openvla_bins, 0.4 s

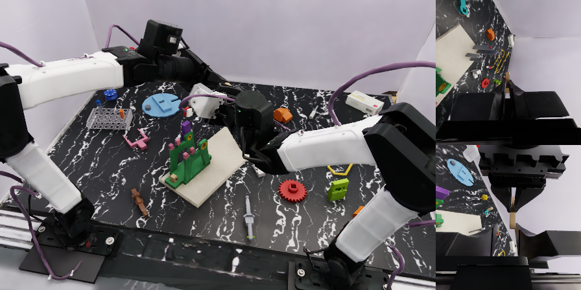R 35 -121 804, -34 -64 69, 43 -76 -49, 42. L 3 -161 810, 65 -12 75, 45 -74 -50, 8. Camera 716, 0 -72 -69

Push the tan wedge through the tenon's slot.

128 128 128 127 128 128 120 128 128 128 128 128 128 0
